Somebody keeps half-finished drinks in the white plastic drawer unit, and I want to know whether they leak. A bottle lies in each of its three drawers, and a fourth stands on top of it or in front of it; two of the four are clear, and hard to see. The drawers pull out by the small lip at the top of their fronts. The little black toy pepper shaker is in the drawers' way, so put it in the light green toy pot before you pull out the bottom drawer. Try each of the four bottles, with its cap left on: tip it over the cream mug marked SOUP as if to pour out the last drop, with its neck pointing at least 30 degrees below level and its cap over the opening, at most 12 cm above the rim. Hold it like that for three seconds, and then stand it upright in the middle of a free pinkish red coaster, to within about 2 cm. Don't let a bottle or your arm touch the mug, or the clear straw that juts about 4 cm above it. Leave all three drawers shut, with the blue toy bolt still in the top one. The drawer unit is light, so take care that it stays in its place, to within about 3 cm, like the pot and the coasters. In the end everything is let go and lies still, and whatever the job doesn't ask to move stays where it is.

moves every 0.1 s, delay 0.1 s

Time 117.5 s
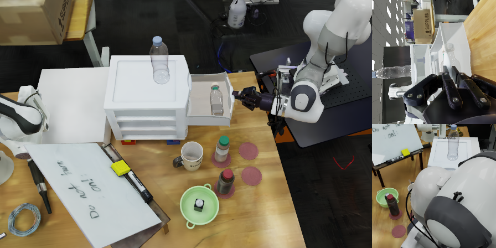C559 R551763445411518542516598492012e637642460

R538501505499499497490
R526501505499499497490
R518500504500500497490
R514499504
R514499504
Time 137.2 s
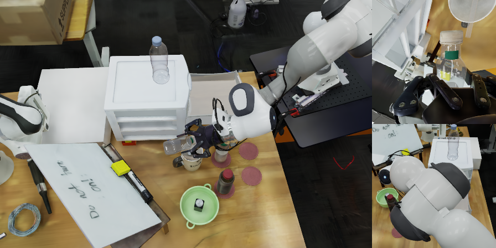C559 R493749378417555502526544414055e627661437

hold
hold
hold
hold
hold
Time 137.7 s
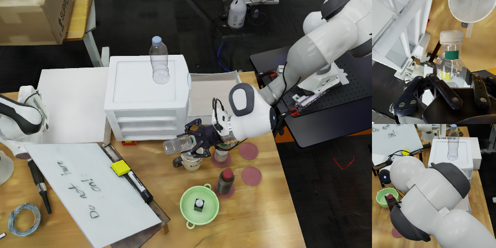C559 R492749378417555502526544414055e626661437

hold
hold
hold
R501493501500494497490
R502486500501488493490
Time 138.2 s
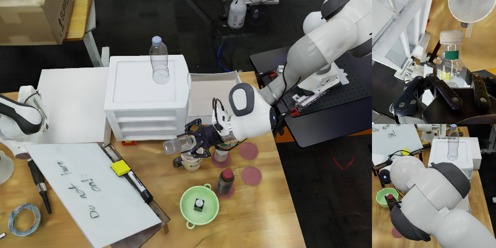C559 R493749378417555502527544414055e626660438

R504485501502480488490
R506485503503474485490
R509487504504473485490
R513490505505474486490
R519495504507475487490
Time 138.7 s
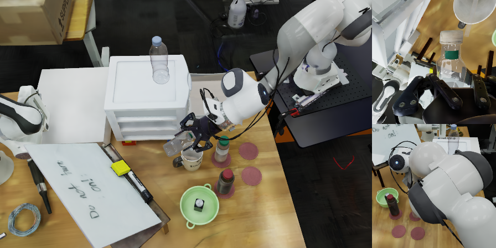C559 R493745378428568485554541426055e619654450

R524501504509476488490
R534507508515474488490
R542513514520474488490
R556518519527476489490
R567522523532479490490
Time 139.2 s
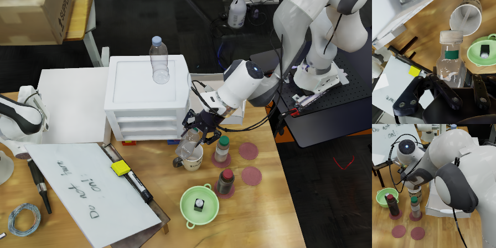C559 R502742378446581476580541456055e615647465

R575525527536485492490
R578525529537490494490
R572524531537496497490
R564522531535500498490
R555521530533504500490
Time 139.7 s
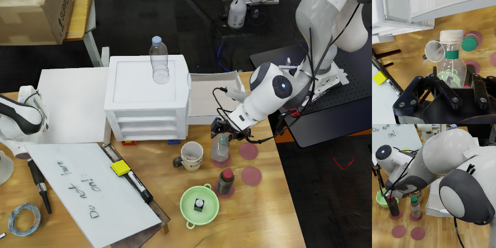C559 R532749384458590506590543495055e625642467

R549521528532506501490
R539521524530508501490
R532522519528508501490
R522524514526509502490
R517526511525509502490
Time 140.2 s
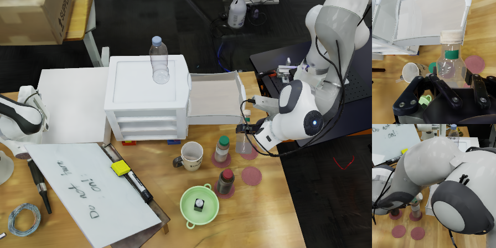C559 R555754395462582543592537510055e629643461

R513527509525510502490
R511528508525510502490
R509529506525510501490
R508530505525509501490
R506532505526509500490
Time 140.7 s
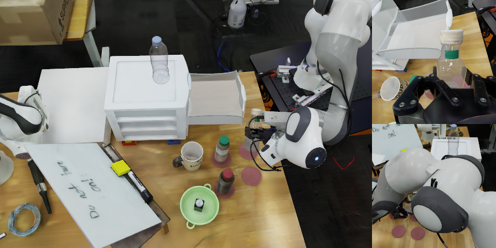C559 R565760401469565569595529516055e625653448

R505533505526509499490
R503537505528508498490
R501540506530508497490
R499545505533507495490
R498550504536506493490
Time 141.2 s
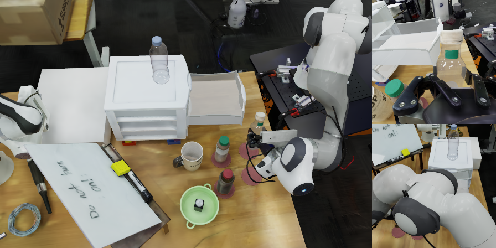C559 R570769405478540589597515517055e620671433

R495550500532503494490
R493548497528501497490
R491543495519500501490
R491537494512499504490
R491529495506499506490
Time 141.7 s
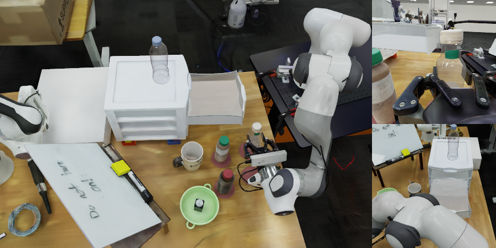C559 R571784407484512598598495517055e618700420

R491522496504499507490
R491514498503499508490
R492509499504499508490
R492507501504499508490
R493506502504498507490
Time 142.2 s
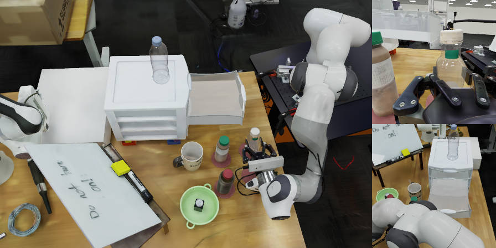C559 R571789405485511598599494516055e618709419

R493506503504498507490
R494506503504498507490
R495506503504498507490
R497505502503499506490
R499503500501499504490
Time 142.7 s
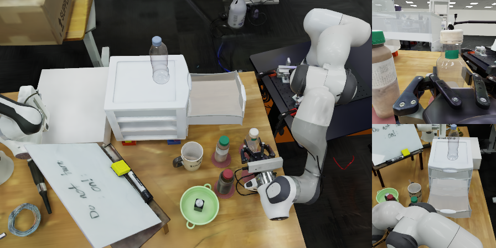C559 R569790406483508598598497517055e619712418

hold
hold
R500497500
R500498501
R500499502
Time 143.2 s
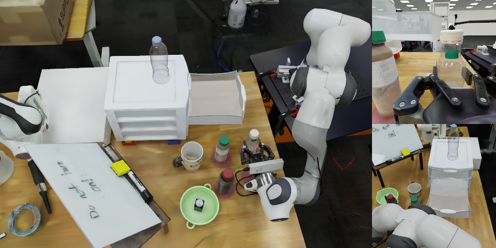C559 R569791405482506598598500518055e620714418

R500499502
R500499502
R500499502
R500499502
R501499502
R501499502
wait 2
R501502500
R501502499
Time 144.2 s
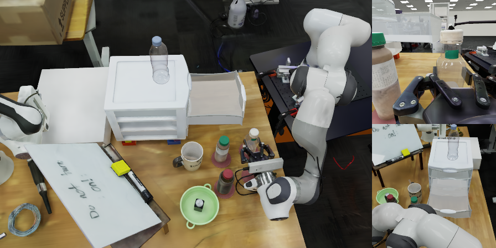C559 R569790406482506598598500518055e619713418

R500503499
R500502499
R499502500
R499502500
hold
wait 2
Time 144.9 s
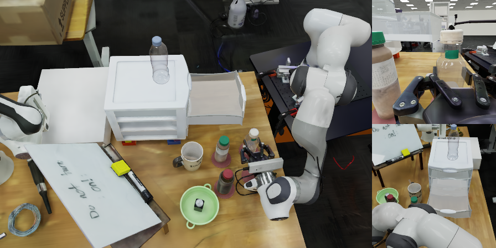C559 R569791406482507598598500518055e619713418

hold
R501500500500501500524
R501500500500501500524
R501500500500501500524
R501500500500501500517
R501501500500500500508
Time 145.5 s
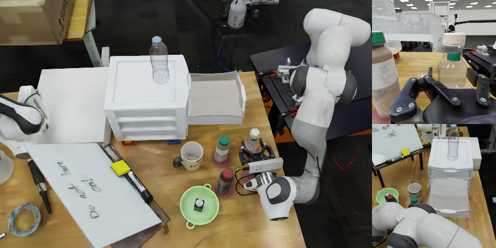C559 R569791406483507598598500518075e619713418

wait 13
R500484496
R501468493
R502442488
R503420485
R503412491496502504460
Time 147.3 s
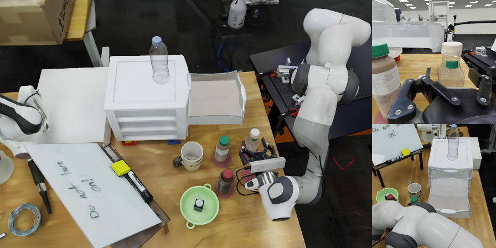C559 R569783404483508598599502517079e620708418

R501413499492504508460
R500433520486507516460
R500452538481510523460
R500473553479509529460
R502485562480508533460
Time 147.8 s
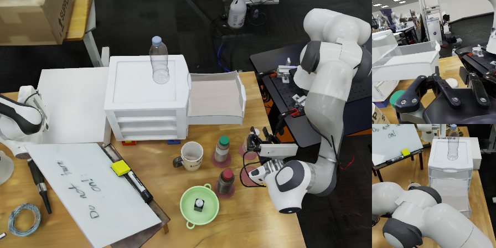C559 R569759403487520597597522508041e621685424

R508494566483502536465
R515500567486497537475
R520507564490489535485
R520509561494482533494
R516510551495477527500
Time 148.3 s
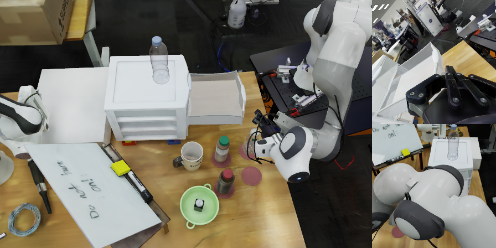C559 R572759422477531592577564497001e626660438

R511509542495475522500
R505507533494476517500
R500505526493477513500
R496503520492480510500
R495501515491481507500
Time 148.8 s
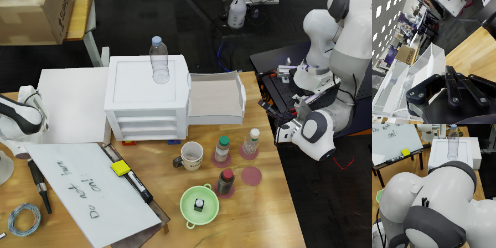C559 R577765438447525581556582512001e635650446

R493500510491483506500
R492499508491484505500
R490498505491486504500
R489498504491486504500
R487498502491487503500
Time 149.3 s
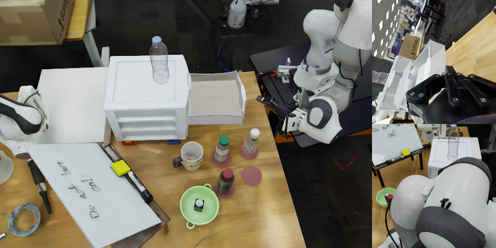C559 R577769445432527568547587512001e639644453

R484498502491488503500
R479497500490488503500
R475497499490489503500
R471495496492491502500
R468494493494494501500
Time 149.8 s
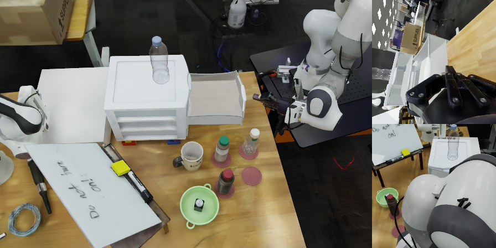C559 R572770448423530556541591509001e640641459

R464493491496496500500
R460493489498497500500
R457493488
R454494486
R444495485
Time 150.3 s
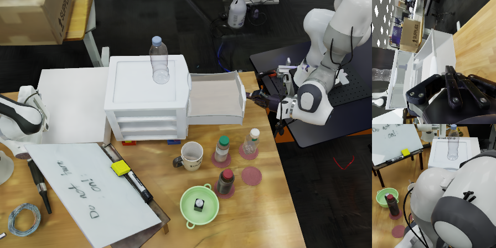C559 R562770450421532553540591505001e637641462

R435496484502497499500
R428497484502497499500
R425497485503498499500
R425497485503498500500
R427498485504497500500
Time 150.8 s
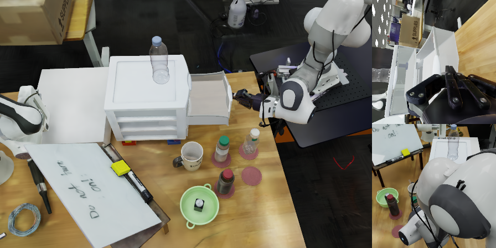C559 R544769449422534552541591502001e631642462

R428498485504497500500
R428498485504497500500
R428498485504497500500
R427498485504496500500
R431498486505496500500
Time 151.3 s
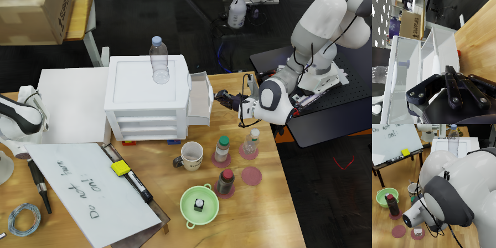C559 R524769448422534553541591502001e623647459

R434498486505496500500
R442498487505496500500
R448498487504496500500
R460498488504496500500
R469497489504496500500
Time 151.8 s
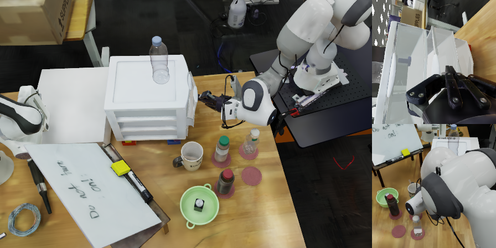C559 R509770447422534553541591502001e616651456

R476496490505496500500
R480495490505496500500
R481495491504496500500
R482494491504496500500
R484495493503497500500
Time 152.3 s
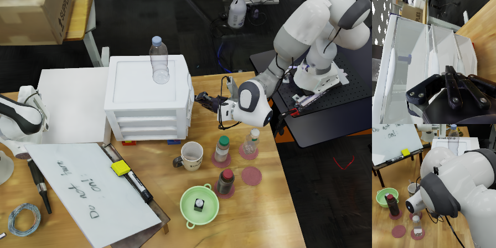C559 R505770446421533552541591503001e614653455

R489497496502498500500
R494499498
R498500499
hold
hold
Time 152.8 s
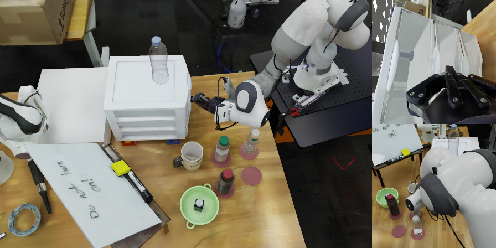C559 R502769445420532551541591507001e614654454

hold
R516499500501500500540
R534499501501499499540
R554485498509494493540
R571468496515490488540
R562439492521486484540
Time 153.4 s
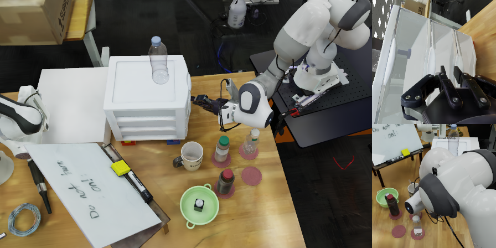C559 R507770443420533549544589512027e616652456

R548417493524485482540
R523406496526485481540
R505405500526485480532
R490414502526484479523
R479423502525484477513
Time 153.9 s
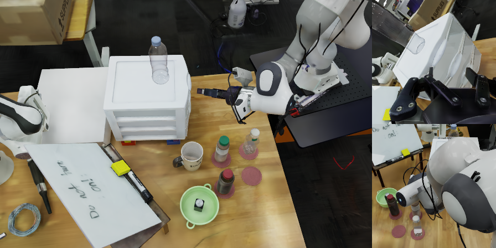C559 R513741435417536543555568549074e630639471

R470432502525484477500
R465438499526484477500
R461451499527485477500
R459461500528485477500
R461481504525488479500
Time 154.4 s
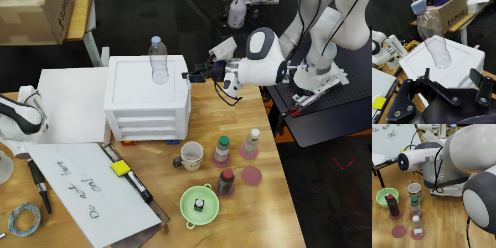C559 R498713436419544539554529579082e634636480

R462498506522491481500
R475510503514495487500
R488515498507498492500
R499514495502500495500
R505511494500500496500
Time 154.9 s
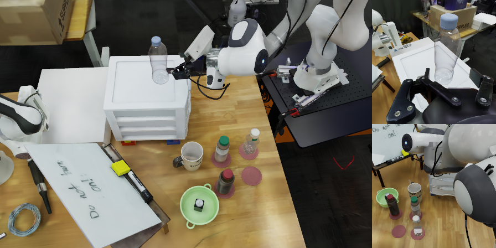C559 R485708440422547542548501588082e628638476

R507509495499501496500
R508508496498501497500
R507507496498501498500
R506505497
R505504499
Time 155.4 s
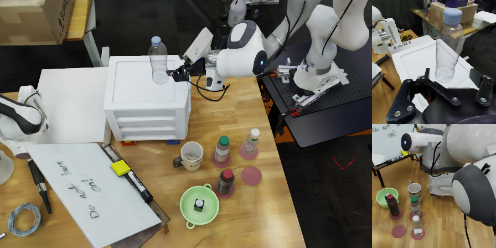C559 R486709438423549542548500588082e627639475

R504503500
R503502502
R503501502
R502501502
R502500502
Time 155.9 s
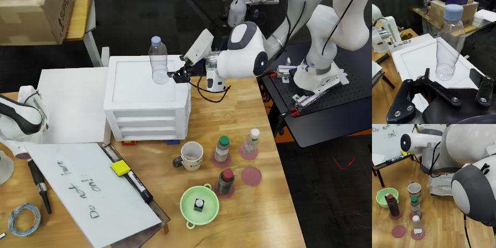C559 R486710438424550542548500588082e627639475

R502499502
R501498501
R501498501
R501498501
R501498501
R501498501
R501498501
R501499501
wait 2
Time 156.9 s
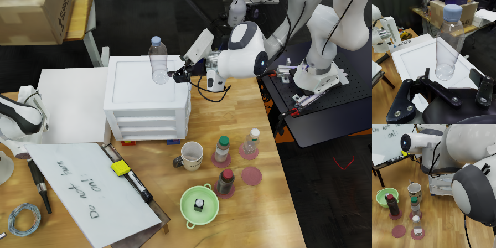C559 R487710438424550542548500588082e627639475

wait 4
R488503508
R477507516
R465511522
R455515524
R454514518
R457512511
R462509504501497500500
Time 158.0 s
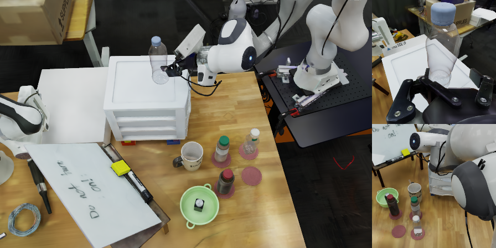C559 R479713448425550544551501586082e624640475

R466507501501496500500
R473505499502496500500
R478504498502496500500
R482503497501496500500
R484502496501496499500
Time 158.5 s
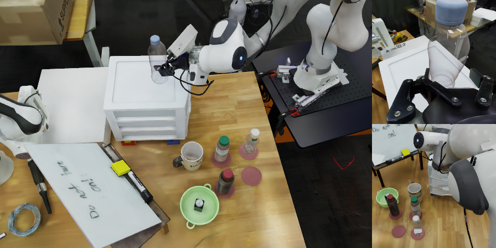C559 R474715449425550544551501586082e620642473

R485502497501497499460
R485502497501497499460
R487502498501497500460
R491503499501498500460
R496503499501499500460
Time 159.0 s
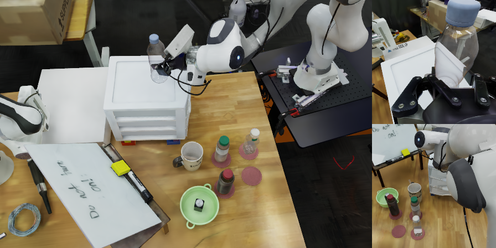C559 R471715449424549542549500587057e618643473

R499503500500500499460
R501503500500500499460
R502503500500500499460
R502503500
R502503500
R502503500
R502503500
R502503500
R502503500
R502503500
R502503500
R502494500
R502486500
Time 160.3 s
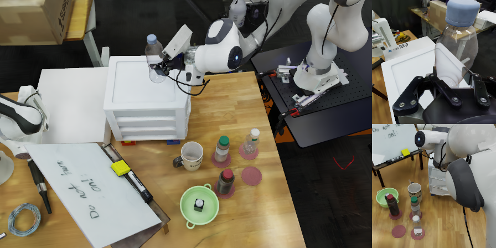C559 R469715449424549542548499588055e617644472

R502472500
R502458500
R502458501
R502463502
R503472504501501503490
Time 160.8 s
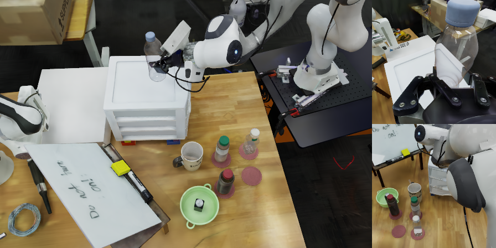C559 R469711448425552541547499588055e618643473

R503478504501502503490
R503480503501502502490
R503480503501502502490
R503481502
R502486502
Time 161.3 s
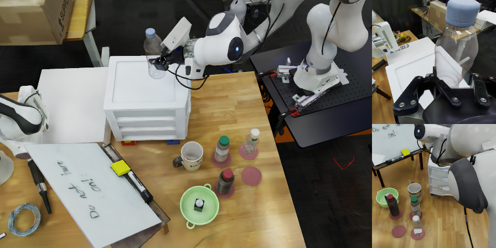C559 R469707448425551541548500588055e619642474

R501492502
R500498501
hold
R499503500
R499503500
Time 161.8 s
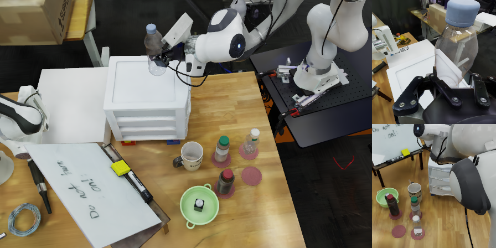C559 R470704449424550542549500587055e620642474

R499503500
R499503500
R499502500
R499502500
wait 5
R500492498495502504490
R500484496489505508490
